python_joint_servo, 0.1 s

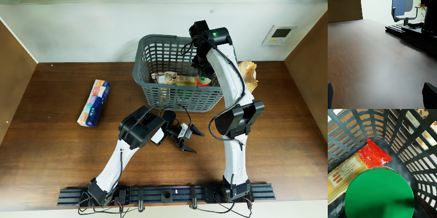R joints 16 131 147 -90 24 57, 481 -182 243, 38 -31 -87, -68 -74 -3, 66. L joints -41 142 58 67 78 18, 211 -153 39, -49 -87 -5, -87 49 2, 88. Camera -18 27 802, 48 -2 -88, -2 -100 2
right.servo_j([0.283, 2.289, 2.574, -1.565, 0.417, 0.992])
right.gripper.move(0.066)
left.servo_j([-0.721, 2.471, 1.010, 1.161, 1.369, 0.319])
left.gripper.move(0.088)

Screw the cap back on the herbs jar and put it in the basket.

right.servo_j([0.268, 2.338, 2.582, -1.576, 0.465, 1.126])
right.gripper.move(0.050)
